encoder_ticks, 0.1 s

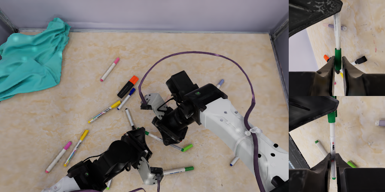R joints 28 109 83 -60 -32 -31, 267 -81 85, -21 51 -84, 81 -39 -44, 9. L joints -51 92 38 21 0 75, 288 -6 80, 51 -66 -55, -54 26 -80, 11. Camera 163 -17 747, 36 1 -93, 1 -100 -1
2364,3289,2990,1367,1687,1699,9,1465,3093,2480,2285,2052,2902,11

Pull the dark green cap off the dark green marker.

2363,3284,2988,1366,1692,1698,0,1471,3090,2477,2288,2054,2909,0
